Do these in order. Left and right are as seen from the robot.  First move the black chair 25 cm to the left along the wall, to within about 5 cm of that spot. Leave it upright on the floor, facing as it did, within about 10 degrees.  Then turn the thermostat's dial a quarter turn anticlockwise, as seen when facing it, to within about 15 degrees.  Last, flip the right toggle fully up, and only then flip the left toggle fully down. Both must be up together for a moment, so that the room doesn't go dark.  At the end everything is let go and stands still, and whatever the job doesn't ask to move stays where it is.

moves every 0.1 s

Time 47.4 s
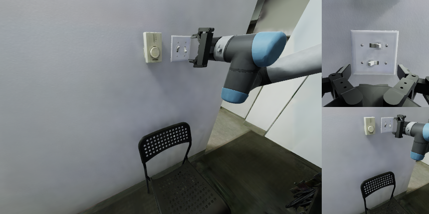C531 R534504390457501590499400500085

R512497500
R506497499
R503498499
R502498499
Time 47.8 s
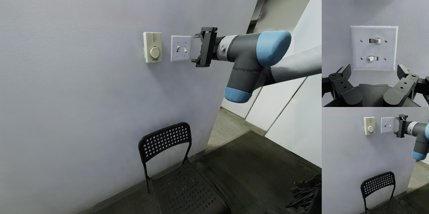C531 R536504390457501590499400500085

hold
hold
hold
hold
hold
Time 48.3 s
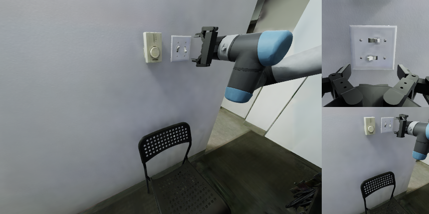C531 R537503390457500590500400500085

R496500505500500500473
R494500511500500500473
R491500516500500500473
R489500519
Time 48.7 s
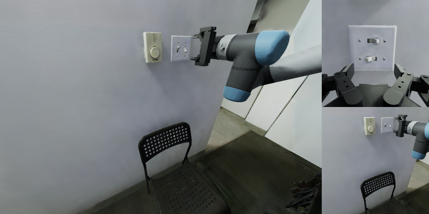C531 R536503391457500590500400500067

R489501521499500500484
R489501521
R490501520
R491502519
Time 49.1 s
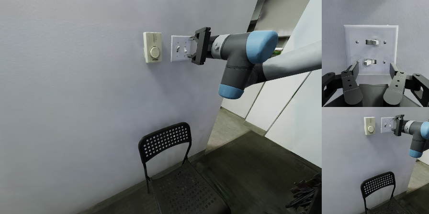C531 R533503396457500590500400500058

R491502517
R493502514
R494501512
R495499511
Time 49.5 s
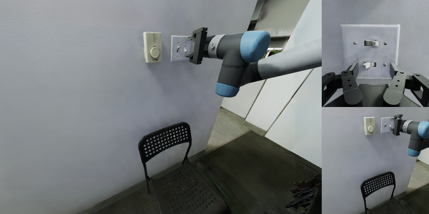C531 R531502399457500590500400500058

R496497508
R497495506
R498494504
R499493503
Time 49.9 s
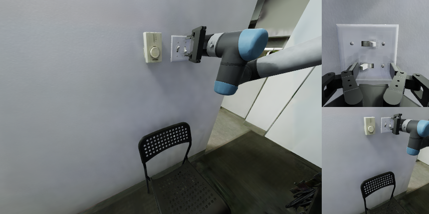C531 R531501400457500590500400500058

R500492502
R500491501
R501489500
R501488500
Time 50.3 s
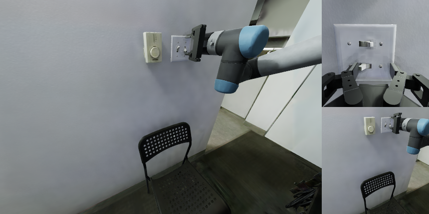C531 R531500400457501590500400501058

R501487500
R501487500
R500490500
R500493500
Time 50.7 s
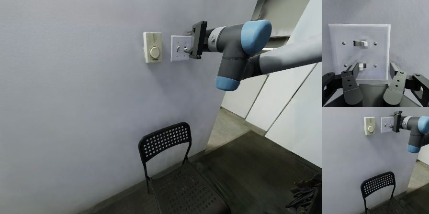C531 R531497400457501590500400501058

R500495500
R500497500
R500498500
hold
